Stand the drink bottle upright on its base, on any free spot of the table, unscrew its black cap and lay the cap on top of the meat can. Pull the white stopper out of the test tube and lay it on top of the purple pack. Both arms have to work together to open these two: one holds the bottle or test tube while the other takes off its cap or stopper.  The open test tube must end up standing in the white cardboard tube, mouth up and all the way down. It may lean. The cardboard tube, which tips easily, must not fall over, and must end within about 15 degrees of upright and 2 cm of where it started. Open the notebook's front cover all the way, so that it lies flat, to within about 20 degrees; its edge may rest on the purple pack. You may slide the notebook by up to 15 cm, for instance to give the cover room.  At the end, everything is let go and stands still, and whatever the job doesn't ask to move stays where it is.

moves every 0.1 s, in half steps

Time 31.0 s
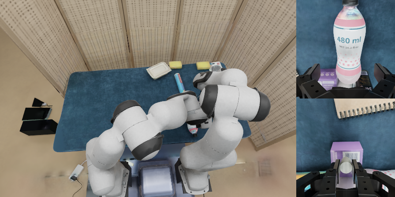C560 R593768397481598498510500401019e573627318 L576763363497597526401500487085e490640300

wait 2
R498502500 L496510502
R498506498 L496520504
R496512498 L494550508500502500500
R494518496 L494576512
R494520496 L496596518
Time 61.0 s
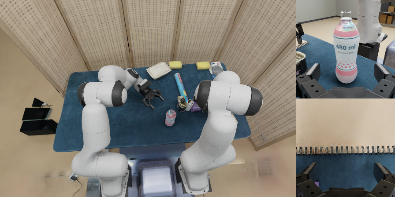C560 R610783380500600500527500404085e571630325 L517757384567526431428500430085e449657347

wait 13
R496506500498498508500
R494512500496498516500
R496522502494496520500
R504530502494494522500
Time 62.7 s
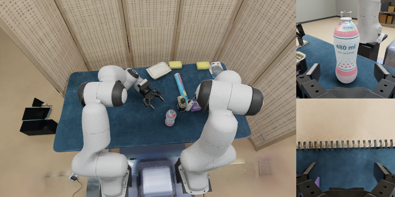C560 R607784380492600498526501403085e572631325 L517757384567526431428500431085e449657347

R512536502496494514500
R516540502496494506500
R522536500496494502500
R528528499496494500500
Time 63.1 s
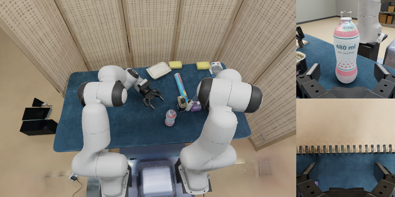C560 R608788380487599497527501404085e574633329 L517757384567526431428500431085e449657347

R544520493498488498500
R560514487500480498500
R574510481500472500500
R582510478498466500500
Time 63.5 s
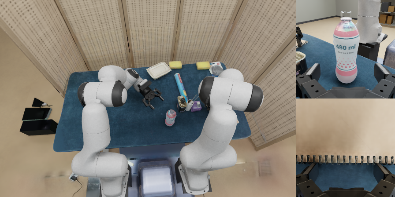C560 R614789378487599497534502406085e576634331 L517757384567526431428500431085e449657347

R588510478498462498500
R594510478496460496500
R594510480496458496500
R594510482496458496500
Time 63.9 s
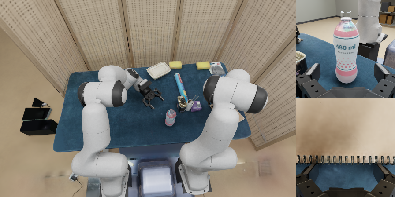C560 R626789376487599496549502413085e580636332 L517757384567526431428500431085e449657347

R596510486496458496500
R596510488496458496500
R590512494494464498500
R582512498494470498500
